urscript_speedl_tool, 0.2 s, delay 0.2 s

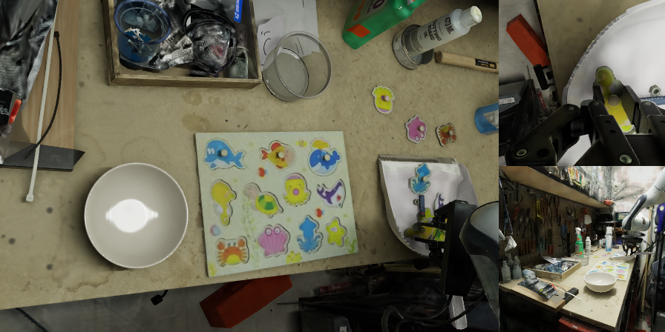R 751 683 31, 6 99 15, 7 -16 99, 26. Camera 715, 47 87 16, 88 -48 0

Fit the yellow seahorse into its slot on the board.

speedl(in_tool([-0.001, 0.001, 0.010, 0.00, 0.00, 0.00]), a=5)
rq_move(179)
